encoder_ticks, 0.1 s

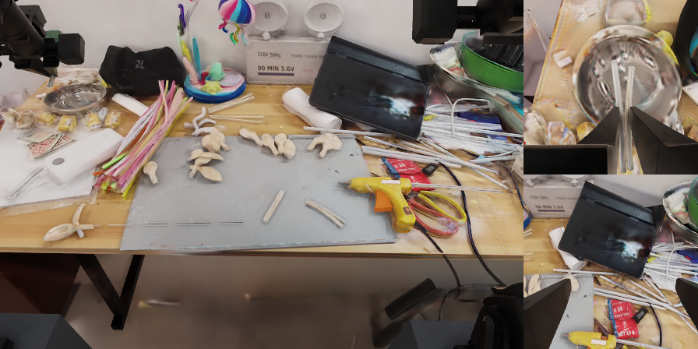R joints 1 70 73 -44 1 0, 351 -303 276, 75 0 -66, 1 -100 1, 86. L joints 13 133 120 -49 1 2, 551 431 102, 46 9 -88, 18 -98 0, 7. Camera -122 -27 456, 72 -1 -69, 1 -100 2
2064,2847,2880,1543,2058,2048,86,2192,3556,3415,1485,2063,2073,7

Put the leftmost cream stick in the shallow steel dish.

2064,2847,2880,1543,2058,2048,86,2194,3563,3416,1493,2063,2075,1
